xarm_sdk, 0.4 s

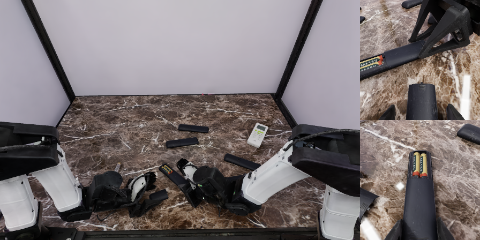R 192 -19 18, 54 60 -59, 74 -67 0, 37. L 147 80 20, 37 -80 -47, -91 -42 0, 57. Camera -174 -20 663, 73 3 -68, 4 -100 -1
right.set_servo_cartesian([192.3, -18.9, 18.0, -179.8, -53.5, 47.7])
right.set_gripper_position(332)
left.set_servo_cartesian([147.2, 80.5, 19.9, -179.5, -62.0, -65.9])
left.set_gripper_position(511)

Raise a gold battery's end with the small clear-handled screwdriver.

right.set_servo_cartesian([192.1, -19.0, 17.8, -179.8, -53.5, 47.7])
right.set_gripper_position(0)
left.set_servo_cartesian([153.5, 132.7, 30.0, -185.4, -46.1, -54.7])
left.set_gripper_position(518)
